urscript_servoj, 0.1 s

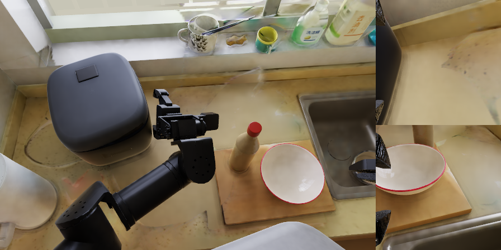R joints 2 -103 26 -87 -121 52 33, 339 -427 144, 28 64 -72, -16 -71 -69, 55. L joints -48 4 -70 -65 -79 66 -70, 618 108 77, 65 35 -67, -74 11 -67, 92. Camera 149 34 821, 48 -4 -88, -8 -100 0
servoj([0.0418, -1.7940, 0.4455, -1.5185, -2.1083, 0.9064, 0.5837]) # right
rq_move(102) # right
servoj([-0.8324, 0.0731, -1.2192, -1.1414, -1.3823, 1.1512, -1.2251]) # left
rq_move(0) # left

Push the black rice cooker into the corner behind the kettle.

rq_move(101) # right
servoj([-0.8364, 0.0936, -1.2251, -1.1587, -1.3984, 1.1603, -1.2420]) # left
